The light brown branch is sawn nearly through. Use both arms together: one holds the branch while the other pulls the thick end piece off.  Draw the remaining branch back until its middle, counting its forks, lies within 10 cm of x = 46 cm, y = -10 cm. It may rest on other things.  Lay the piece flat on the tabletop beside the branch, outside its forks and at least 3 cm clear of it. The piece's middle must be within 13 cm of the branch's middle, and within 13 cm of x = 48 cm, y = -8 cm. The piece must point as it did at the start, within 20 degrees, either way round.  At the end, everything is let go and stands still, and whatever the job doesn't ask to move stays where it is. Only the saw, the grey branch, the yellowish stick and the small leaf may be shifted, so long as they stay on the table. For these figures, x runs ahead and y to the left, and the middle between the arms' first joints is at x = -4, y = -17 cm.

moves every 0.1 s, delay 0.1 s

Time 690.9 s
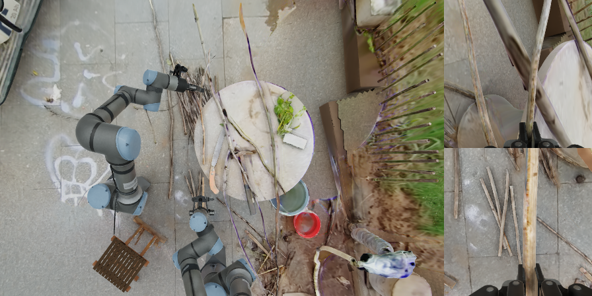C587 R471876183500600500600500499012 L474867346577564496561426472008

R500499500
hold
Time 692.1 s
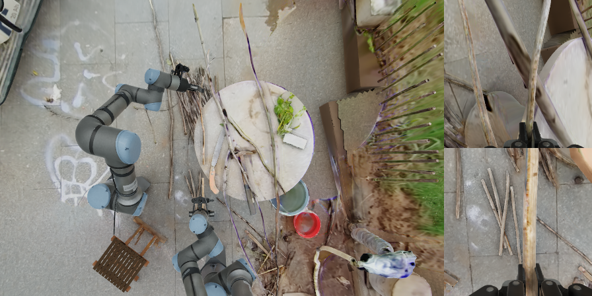C587 R471869183500600500600500499012 L474866345568573496570433473008

R500430500500497500490 L500485493502497544493
R500429499500497500490 L503482486502496549493
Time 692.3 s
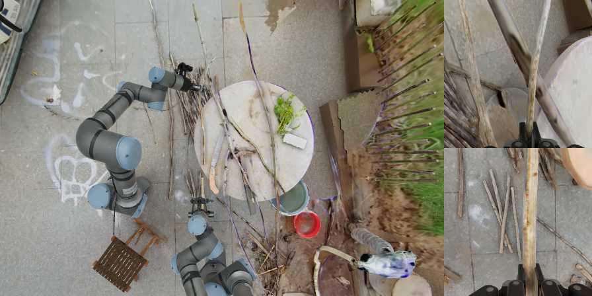C587 R471861183500600500600500500012 L474865345556583498580445474008

R500441499500496500490 L508478473503496553493
R500452499500496500490 L512473463503496555493
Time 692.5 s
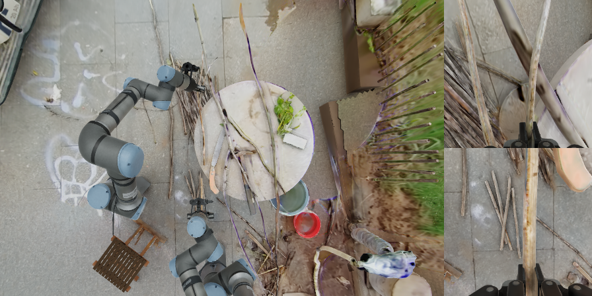C587 R471852183500600500600500501012 L474864343537593499590463475008

R500468499500496500490 L518469450503496553493
R500480499500497500490 L522467441503496552493
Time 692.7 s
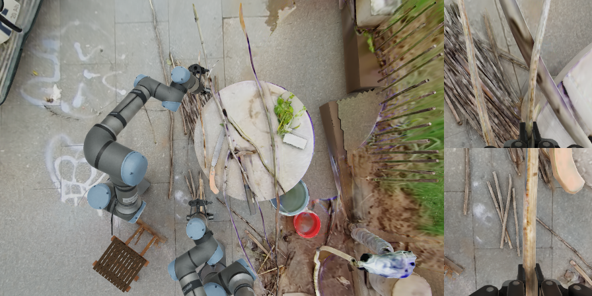C587 R471847183500600500600500503012 L476861338515599500596485476008

R500489500 L527469431503497546493
R500494500500498500490 L530472424503498541493
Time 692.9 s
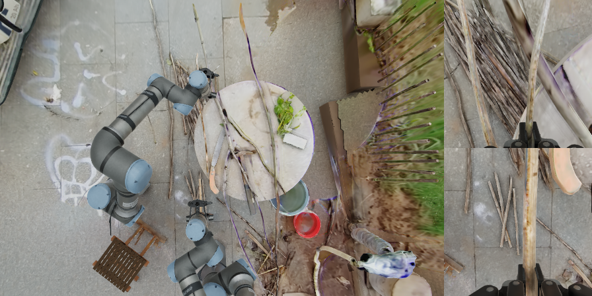C587 R471845183500600500600500504012 L479857330494600501597506478008

R500497500 L534476420502498532493
L536481417502499525493
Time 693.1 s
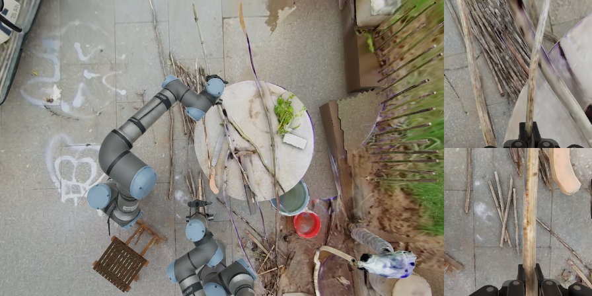C587 R471845183500600500600500505012 L482854321478597502595522479007

L536490419502499516493
L535497420501500510493
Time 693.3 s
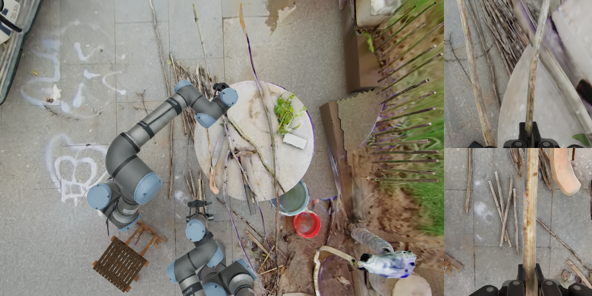C587 R471844183500600500600500506012 L487852311468595502593531480007

L533505427501500505493
L530511433
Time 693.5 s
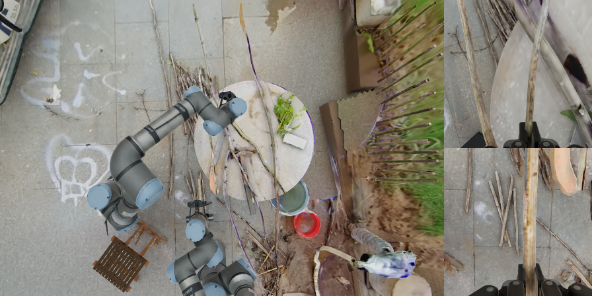C587 R471844183500600500600500506012 L491852301465594503592535480007

L525516445
L520519453
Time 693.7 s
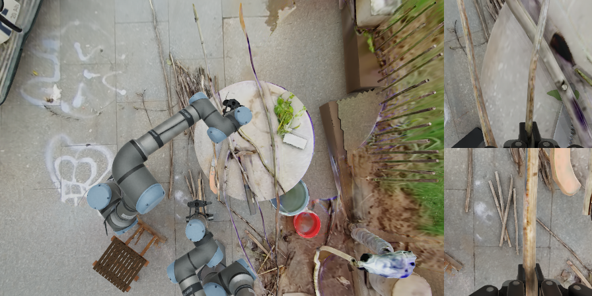C587 R471844183500600500600500506012 L494853293465593503591535480007

L514518467
L510515478
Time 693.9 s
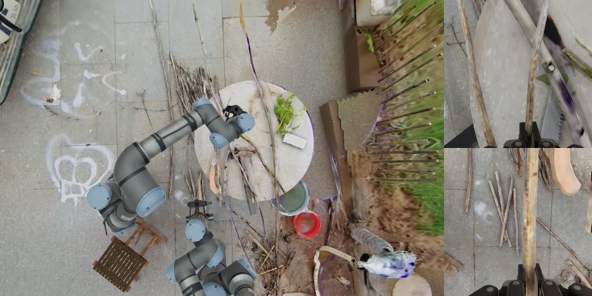C587 R471844183500600500600500506012 L497855288464593503591535480007

L506511488
L503507494
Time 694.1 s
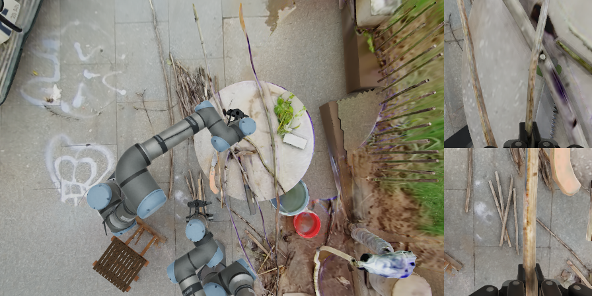C587 R471844183500600500600500506012 L498857286464593503591535480007

L501505497
L500503499
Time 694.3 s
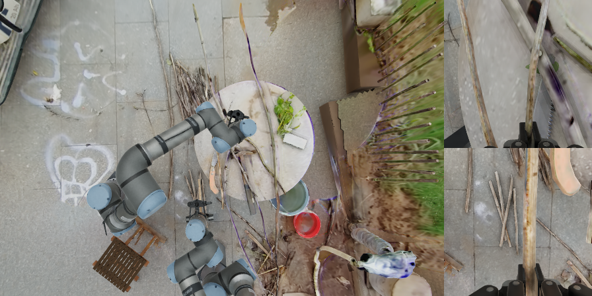C587 R471844183500600500600500506012 L498857285464593503591535480007

L500502499
hold
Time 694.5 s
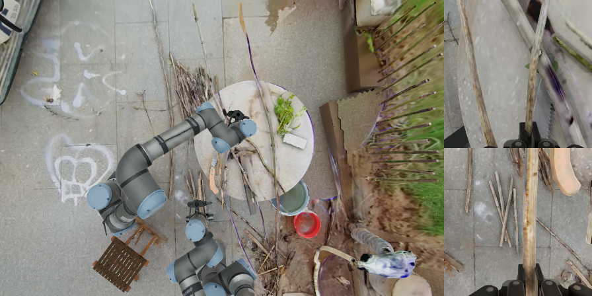C587 R471844183500600500600500506012 L498858285464593503591536480007

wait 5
L500502501
L500504501
L500508501
L499512501500501501493
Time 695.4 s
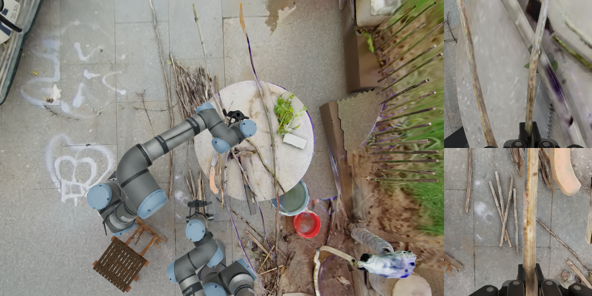C587 R471844183500600500600500506012 L498858285464593503591535480007

L499515501
L498517502
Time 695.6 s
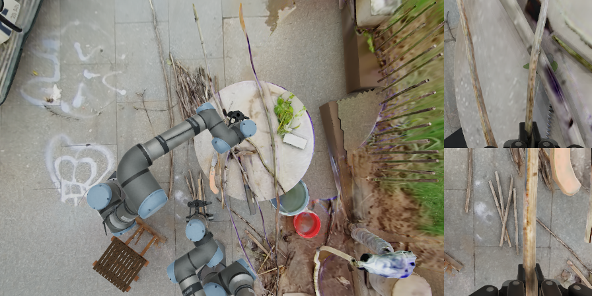C587 R471844183500600500600500506012 L498860285464593503591536480007

L499515502
L499513501500501501493
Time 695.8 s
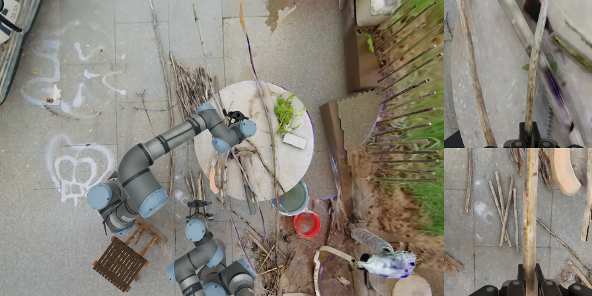C587 R471844183500600500600500506012 L498862285464593503591536479007

L499509501500500501521
L499506501500500501521
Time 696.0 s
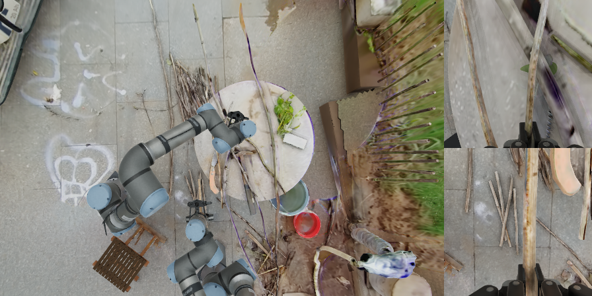C587 R471844183500600500600500506012 L498864285463593503591536479007

L499504501500500501521
L500502501500500501521
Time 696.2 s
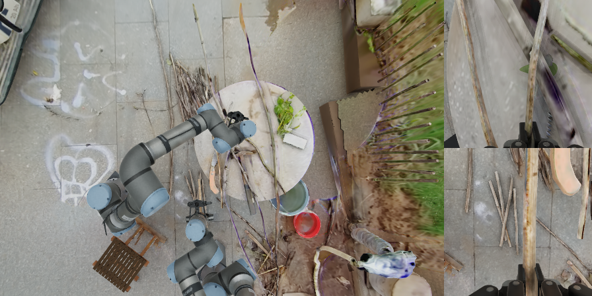C587 R471844183500600500600500506012 L497864285463593503591537479015

L500501501500500500513
hold
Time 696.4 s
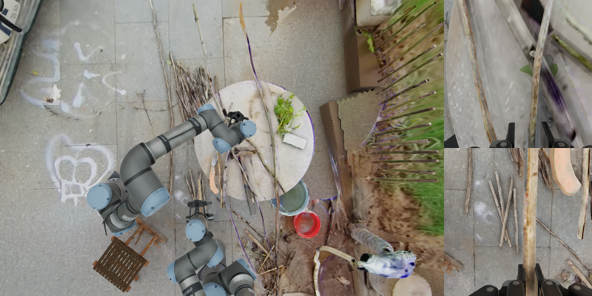C587 R471844183500600500600500506012 L497865285463593503591537479028

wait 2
L503493500
L505487500
L509471500
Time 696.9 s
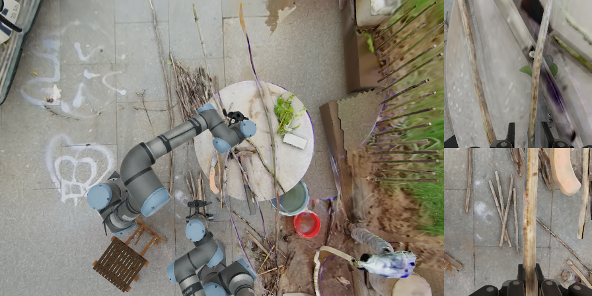C587 R471844183500600500600500506012 L498864286463593503591537479028

L513458500
L507439508500500498500
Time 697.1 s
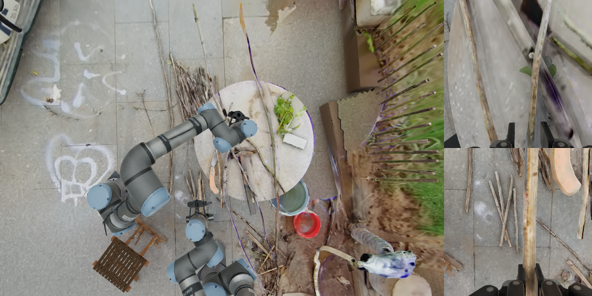C587 R471844183500600500600500506012 L499861286463593503591537479028

L500425515500500497500
R500500502 L482419529500499494540
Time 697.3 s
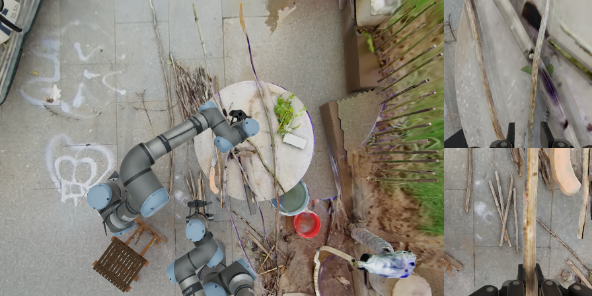C587 R471844183500600500600500506012 L500854286463593503591536479028

R500500503 L465418541500498492540
R499500516 L446424555500498490540
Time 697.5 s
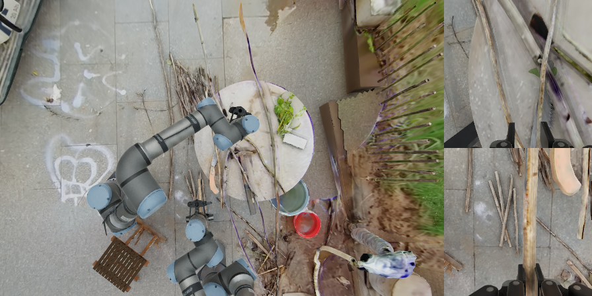C587 R471844183500600500600500506012 L498844290466594503592534479028

R499500529 L432431565500497488540
R498499551 L419448574499497486540
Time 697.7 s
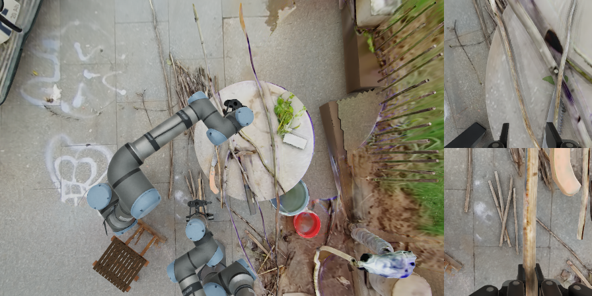C587 R471844184500600500600500506012 L491835298470595503593530480055

R497499568 L412461581499497485532
R497502590 L408473584499497484519
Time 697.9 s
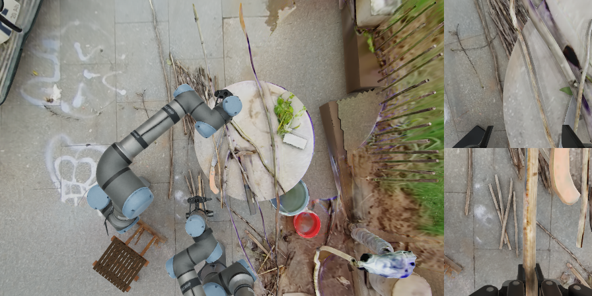C587 R471844193500600500600500506012 L479828310477597501596523482072

R497505606 L406481585500497484520
R496512621500501500490 L409486582500497484511
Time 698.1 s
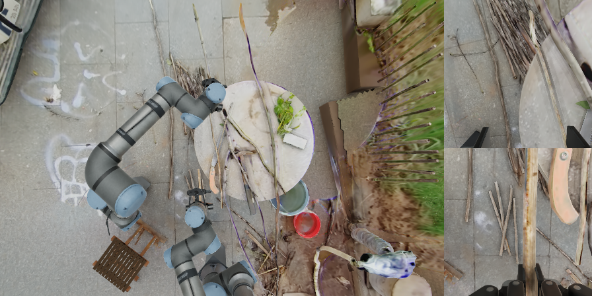C587 R471844205500600500600500506012 L468825320484599501597516483086

R497519631 L412489579500497485500
R497527637 L422491569500497487500
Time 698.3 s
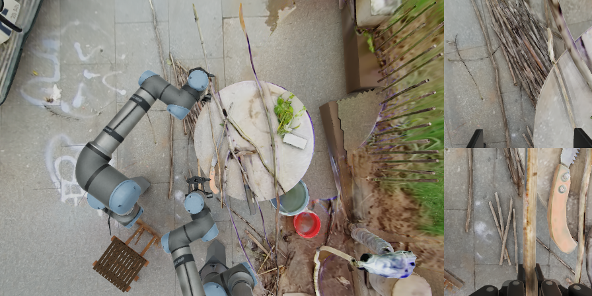C587 R470846220500600500600500505012 L458824330490599500598510484087

R497534640 L431492561500498488500
R497540634 L447494547500498491500
